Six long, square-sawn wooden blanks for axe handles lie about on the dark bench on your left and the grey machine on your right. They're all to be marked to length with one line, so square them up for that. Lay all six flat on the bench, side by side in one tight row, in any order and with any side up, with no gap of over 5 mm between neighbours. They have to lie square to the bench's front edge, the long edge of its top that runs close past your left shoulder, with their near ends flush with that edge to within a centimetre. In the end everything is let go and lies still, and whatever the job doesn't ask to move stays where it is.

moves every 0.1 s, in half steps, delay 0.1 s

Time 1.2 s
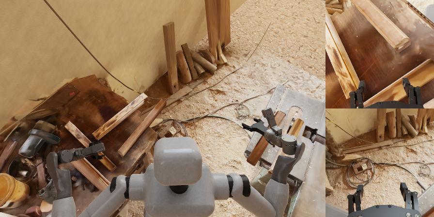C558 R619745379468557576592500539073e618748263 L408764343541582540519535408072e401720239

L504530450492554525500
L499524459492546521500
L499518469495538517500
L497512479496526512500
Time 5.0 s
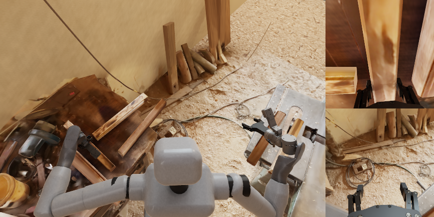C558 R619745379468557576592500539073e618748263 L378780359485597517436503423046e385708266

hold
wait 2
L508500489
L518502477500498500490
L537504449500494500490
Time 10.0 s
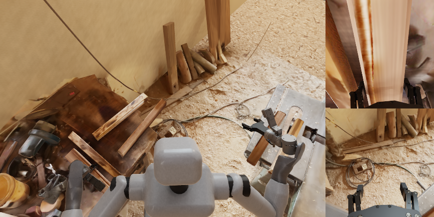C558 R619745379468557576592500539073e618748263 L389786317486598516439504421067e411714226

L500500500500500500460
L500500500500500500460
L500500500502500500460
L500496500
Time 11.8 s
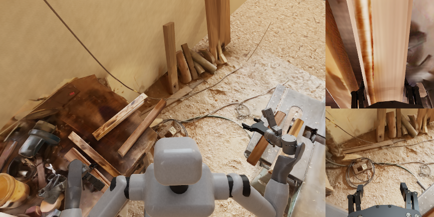C558 R619745379468557576592500539073e618748263 L387786320486598516439504421067e408714229

L449496552
L451496551
L466500535
L480504521
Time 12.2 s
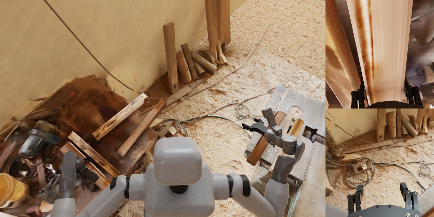C558 R619745379468557576592500539073e618748263 L378785329486598517439504421067e400714237

L492506509498498500514
L497502506500498500507
L500500502500500500505
hold
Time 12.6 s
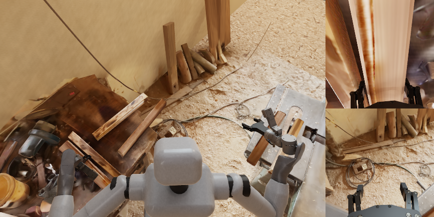C558 R619745379468557576592500539073e618748263 L377785330486598516439504421071e398714239

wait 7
L500488500
L500474500
L498450500
L498432500502498500500
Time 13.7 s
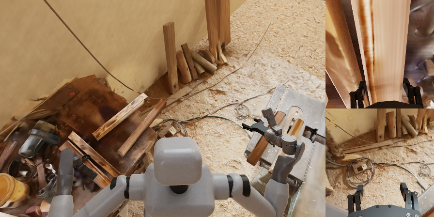C558 R619745379468557576592500539073e618748263 L377780330487598515439504421071e398713239

L506444513510488489500
L514464525515480480500e498484498
L524474538519468471500e495488503
L534478552520462463500
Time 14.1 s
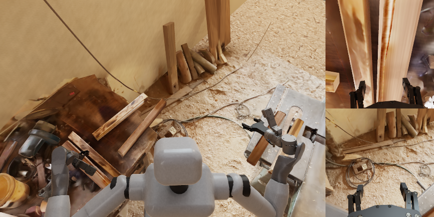C558 R619745379468557576592500539073e618748263 L382772335498597524453521414071e398712239

L542478568523460459500
L548480577521458457500
L558484591517458456500
L562486601515458458500
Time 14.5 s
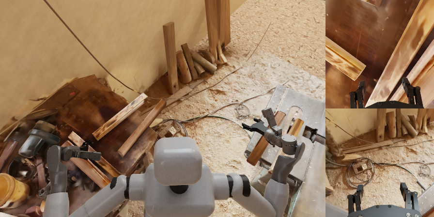C558 R619745379468557576592500539073e618748263 L392767351519589541493543410071e395713245

L567488608508462461500
L569492611504466464500
L568496615501472470500
L567500612497474471500
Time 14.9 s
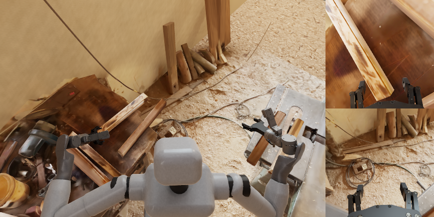C558 R619745379468557576592500539073e618748263 L407765375530580552529544415071e388711260

L567502612492478474500
L565506612489480478500
L562508614489482480500
L560510613487484482500
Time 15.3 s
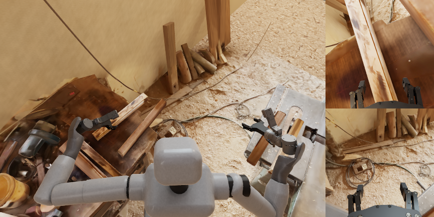C558 R619745379468557576592500539073e618748263 L422765399538576553550531419071e384703284

L551512598486488486500
L541514584487492490500
L525510557491494492500e526472575
L514506537494496497500e519478548
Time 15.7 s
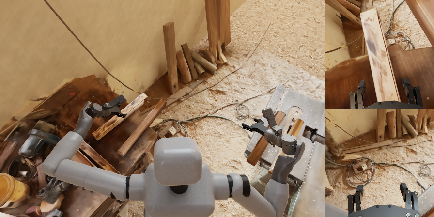C558 R619745379468557576592500539073e618748263 L432767416542577548558518421071e387696305

L501504518
L499500506
hold
hold
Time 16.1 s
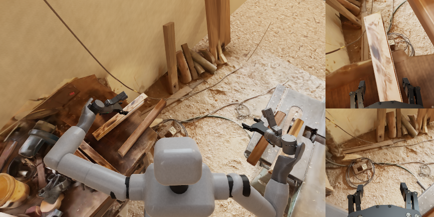C558 R619745379468557576592500539073e618748263 L432767418542577548559517421071e389693311

L493506495495496503500
L489510490489494504500
L485516481474488510500
L474524473463480516500
L475530478467482515500
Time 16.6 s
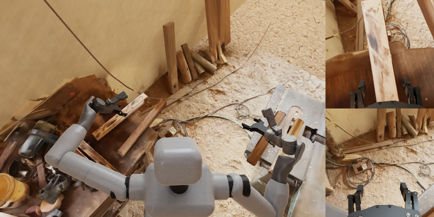C558 R619745379468557576592500539073e618748263 L428771414531588536566508425072e391692314

L479540480469484513500
L487542490483490507500
L498538500
L498524500500500502460
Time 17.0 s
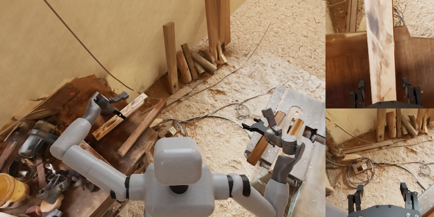C558 R619745379468557576592500539073e618748263 L425779412524593527571502429072e394690320

L500508498500500502460
L500500500500500500460
L502500500500500500460
L502500500500500500460
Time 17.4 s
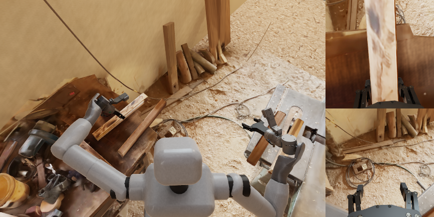C558 R619745379468557576592500539073e618748263 L425780412524593527571502429050e395691320

L502500500500500500460
L500486498
L500470498
L500436500
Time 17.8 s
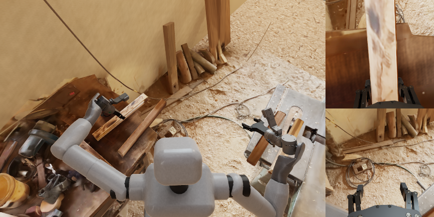C558 R619745379468557576592500539073e618748263 L425778410524594525571501429050e394690319

L499408504
L501418506e492490485
L499442506e494500489
L503470505
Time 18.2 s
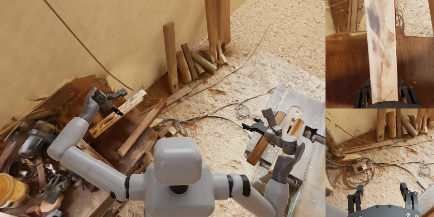C558 R619745379468557576592500539073e618748263 L425765410523594526571502429050e393688317

L501486504
L501490504
L501490506
L501490506
L499490506
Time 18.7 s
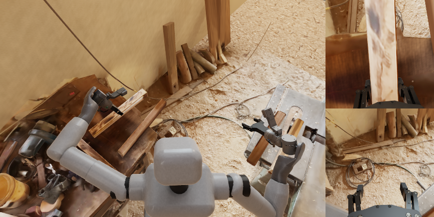C558 R619745379468557576592500539073e618748263 L425764410524594526571502429050e393688316

L499492504
L500496502
hold
hold
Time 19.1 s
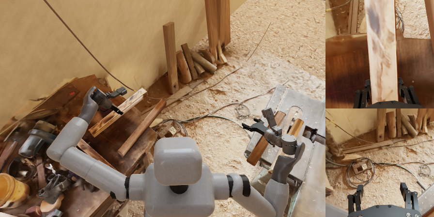C558 R619745379468557576592500539073e618748263 L425763410524593527571502429050e393687316

hold
L499496496500508500490
L495494491500514500490
L487494478500528502490
L481492467499540504490
L475488453497552504490
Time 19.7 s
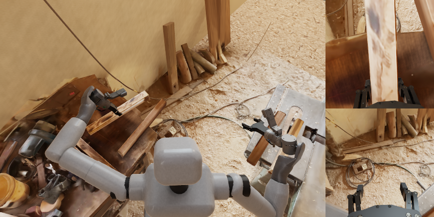C558 R619745379468557576592500539073e618748263 L424761406528594521554503416050e392687314

L471486444497560504490
L468488438499562504490e485506469
L468490434500562502490
L469494428500562502490
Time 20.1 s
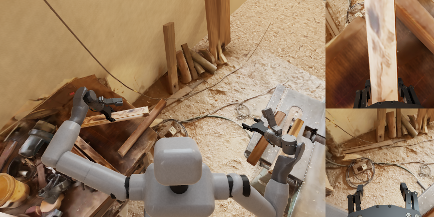C558 R619745379468557576592500539073e618748263 L418759393532595506508503400050e390684308

L466496423499562504490
L457506404499562506490
L450512395501562506490
L452526383499552504490
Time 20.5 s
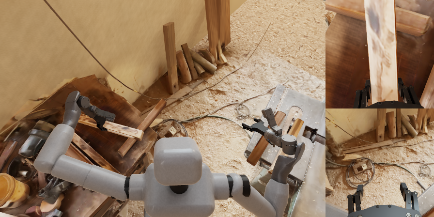C558 R619745379468557576592500539073e618748263 L410760374528596492460504408050e390679299

L457534379500544502490
L472542402500528498490
L481544428500514498490e498496453
L492552462500508498490e504486490
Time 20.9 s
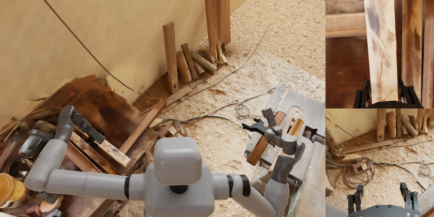C558 R619745379468557576592500539073e618748263 L403768355526596487440505420050e387680288

L491560478
L500568490
L503570496e494522523
L496544487e502498514
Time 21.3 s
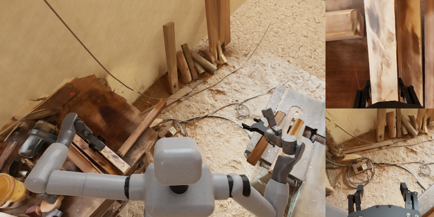C558 R619745379468557576592500539073e618748263 L402780354525596487439505421050e386681287

L483522471
L481508470
L482504473
L492506487
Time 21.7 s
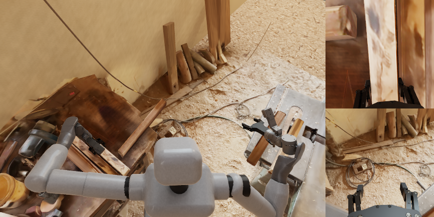C558 R619745379468557576592500539073e618748263 L399783349526596487439505421050e387681288

L502508500
L505506505498498500514
L502504500498498500507
L501504496498500500505
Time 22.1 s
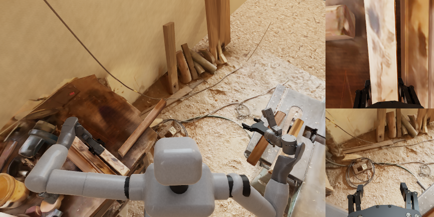C558 R619745379468557576592500539073e618748263 L399783350525596486439505421057e386681288

L499506492
L499506492
L499506492
L499506494
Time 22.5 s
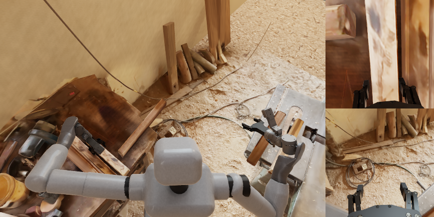C558 R619745379468557576592500539073e618748263 L399783350525596486439504421057e386681288

L499504496
hold
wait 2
L500488500
L500474498
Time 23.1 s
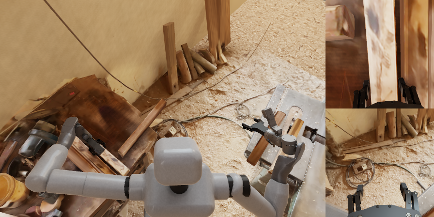C558 R619745379468557576592500539073e618748263 L400783349526595485440504420057e387680288

L500456500
L504444501502500500500
L529456519505492497516
L551474533503488492516
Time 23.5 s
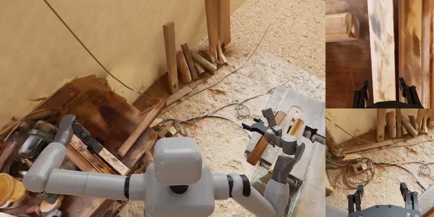C558 R619745379468557576592500539073e618748263 L402774351527595487443505418062e389675288

L581480550504480487510
L601478565507472483500
L612478569507468481500e490532514
L614480569505464481500e487538516
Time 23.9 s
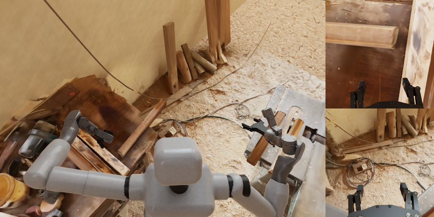C558 R619745379468557576592500539073e618748263 L420770363539592498462514409072e389675290

L618478570504458478500
L616480572501454480500
L611484567499450482500e500514535
L609486565497446481500e500520535
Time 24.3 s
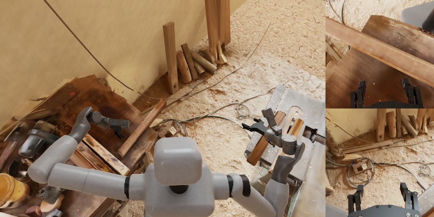C558 R619745379468557576592500539073e618748263 L443766380549586516500518402072e389679296

L606486558495444479500
L595492552495444483500
L576496541494452487500
L564498531494462489500e508518540
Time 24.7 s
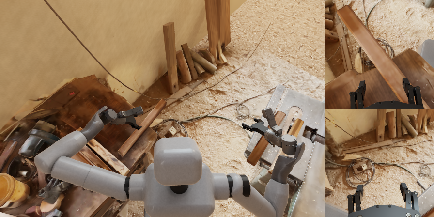C558 R619745379468557576592500539073e618748263 L462763392550579535544512411072e390680304

L543498521497474493500e502526527
L531498509497486493500
L516498503499494496500
L506500501
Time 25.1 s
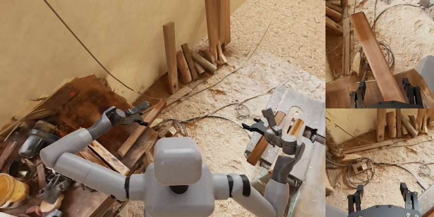C558 R619745379468557576592500539073e618748263 L468763395548578541557508418072e391682308

hold
hold
L504496501
L504496501
hold
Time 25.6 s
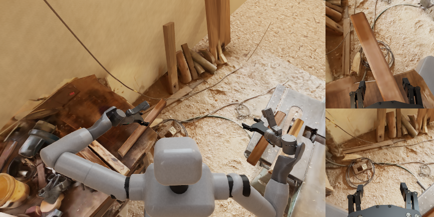C558 R619745379468557576592500539073e618748263 L468763395548578541557508418072e391682309

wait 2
L498504498498494502500
L497508493493490503500
L492520485487478506500
L487528482482466509500e502516514
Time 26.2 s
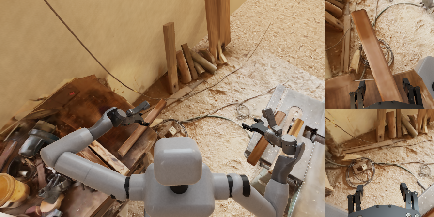C558 R619745379468557576592500539073e618748263 L467764394542581541565505424072e391683310

L488536476480466511500e503522521
L492538476480464509500
L496548485489480506500
L501558496495496503500
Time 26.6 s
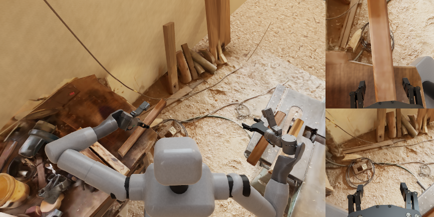C558 R619745379468557576592500539073e618748263 L465772391528588540580502440072e393685314

L496554497e500534514
L496540499e495536507
L498520500500498498460
L498508500500498500460
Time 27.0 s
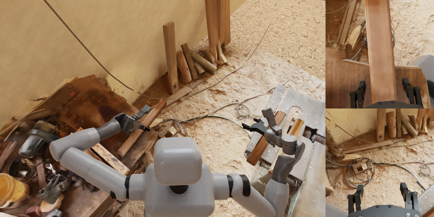C558 R619745379468557576592500539073e618748263 L465780390527588539581501441059e393689317

L498502502500500500460
L500500500500500500460
L500500500500500500460
L500500500500500500460
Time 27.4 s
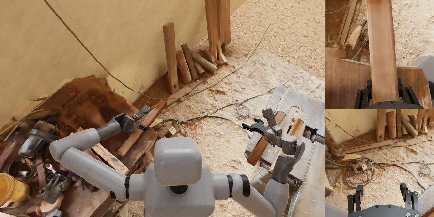C558 R619745379468557576592500539073e618748263 L464780391527588539581501441045e393690317

L500488498
L500474498
L500464500
L501458508
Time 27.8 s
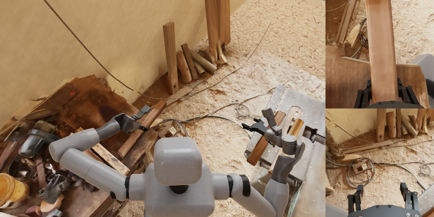C558 R619745379468557576592500539073e618748263 L464778389527589537581501441044e392690316

L501470508e493508491
L501484508e495512495
L501494504
L501494504
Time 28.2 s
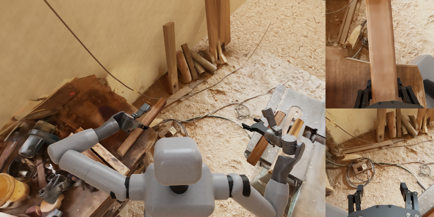C558 R619745379468557576592500539073e618748263 L464775389527589538581501441044e392690314

L501492506
L501494506
L499496504
L499496504
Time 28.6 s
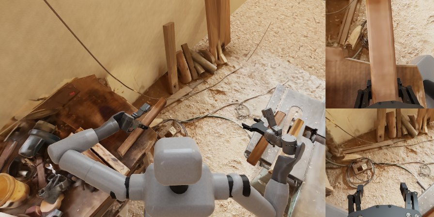C558 R619745379468557576592500539073e618748263 L464774390527588539581501441044e392690314

L500496502
hold
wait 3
L502500498500508500490
L505502497500514500490
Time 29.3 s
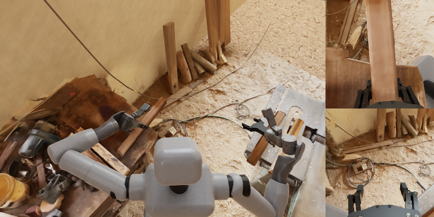C558 R619745379468557576592500539073e618748263 L465774390528588538579501439044e391690314

L505504495500528502490
L506506491499540504490
L501508484499552504490
L497508479501560504490e497504495
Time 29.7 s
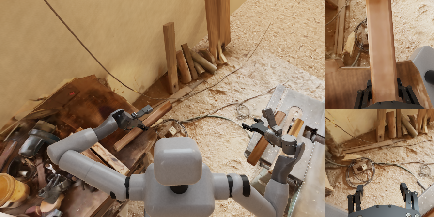C558 R619745379468557576592500539073e618748263 L467774388536588529557504418044e391690314

L487508478499562504490e497504493
L480508476499562504490
L460508473499562504490
L448506469499562504490
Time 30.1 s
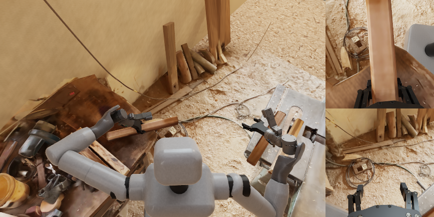C558 R619745379468557576592500539073e618748263 L463775382544589510511506401044e391690312

L422506467499560506490
L405506462499562506490
L383506460499554504490e483518465
L373506459500546502490e482520461
